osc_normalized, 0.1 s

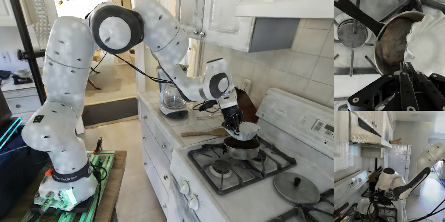R 665 181 138, 40 -13 -91, 75 61 25, 5. Camera 327 -501 617, 2 88 -48, 100 -1 2

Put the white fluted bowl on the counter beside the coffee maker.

[0.000, 0.000, 0.000, 0.000, 0.000, 0.000, 1.00]
